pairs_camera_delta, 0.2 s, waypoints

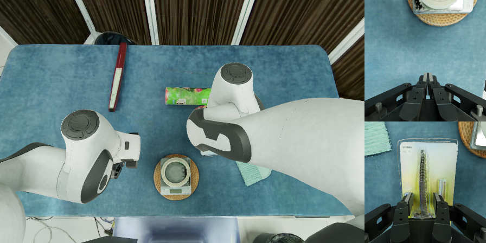R 113 19 811, -2 39 92, -99 9 -6, 33. L -197 131 734, -2 39 92, 1 92 -39, 1. Camera 829, 1 -38 -92

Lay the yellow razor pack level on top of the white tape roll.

R: position x=-36 y=+34 z=-37 rotation rx=+0.2 ry=+0.2 rz=+0.3 grip=-33 | L: position x=+0 y=+0 z=+0 grip=-1
